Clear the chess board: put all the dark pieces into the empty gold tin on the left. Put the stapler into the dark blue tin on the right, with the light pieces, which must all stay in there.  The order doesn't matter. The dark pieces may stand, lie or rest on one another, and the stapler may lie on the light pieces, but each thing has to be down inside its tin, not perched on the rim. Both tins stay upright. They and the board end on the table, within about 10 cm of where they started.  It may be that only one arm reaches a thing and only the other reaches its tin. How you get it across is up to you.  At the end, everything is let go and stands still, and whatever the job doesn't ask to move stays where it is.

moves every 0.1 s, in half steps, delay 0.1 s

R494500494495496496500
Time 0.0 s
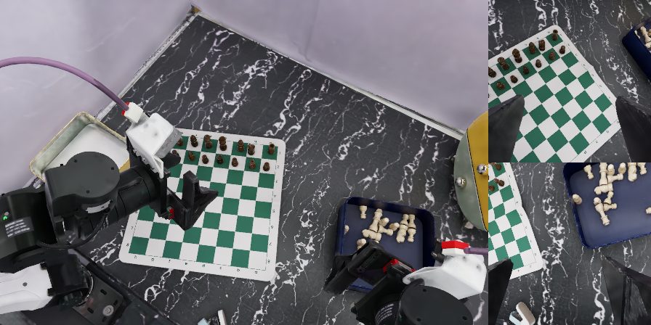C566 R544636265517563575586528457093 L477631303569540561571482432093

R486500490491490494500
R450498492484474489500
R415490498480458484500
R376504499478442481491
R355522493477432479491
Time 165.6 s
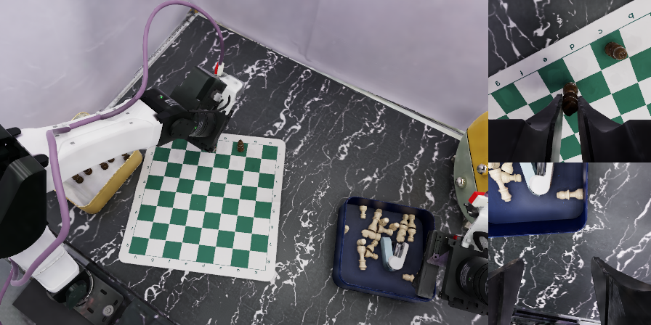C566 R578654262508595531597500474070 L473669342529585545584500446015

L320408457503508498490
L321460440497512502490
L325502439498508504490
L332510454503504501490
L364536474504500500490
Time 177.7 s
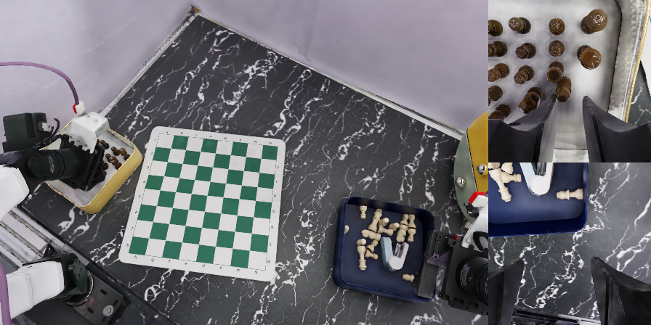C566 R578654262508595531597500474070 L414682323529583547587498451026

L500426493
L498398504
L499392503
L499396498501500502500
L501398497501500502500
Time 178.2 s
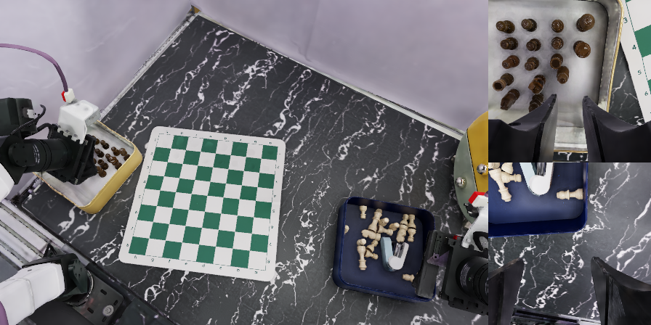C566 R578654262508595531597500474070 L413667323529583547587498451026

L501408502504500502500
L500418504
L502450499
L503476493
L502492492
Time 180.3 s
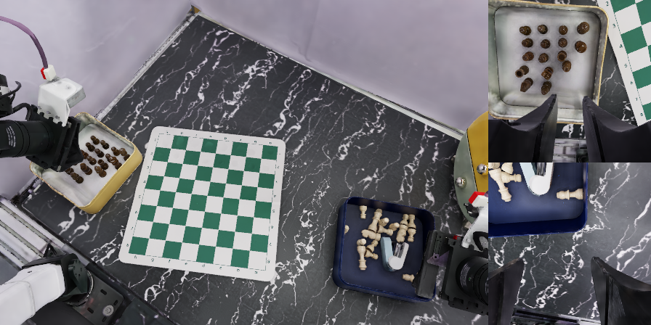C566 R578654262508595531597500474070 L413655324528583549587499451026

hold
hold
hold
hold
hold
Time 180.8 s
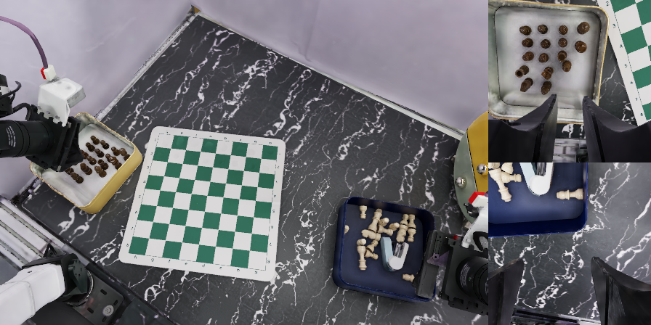C566 R578654262508595531597500474070 L413655324528583549587499451026

hold
hold
hold
hold
hold
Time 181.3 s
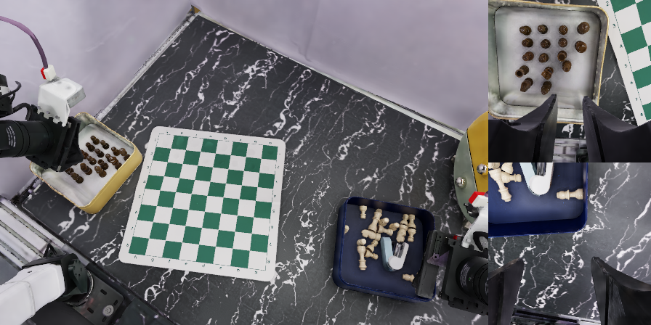C566 R578654262508595531597500474070 L413655324528583549587499451026

done
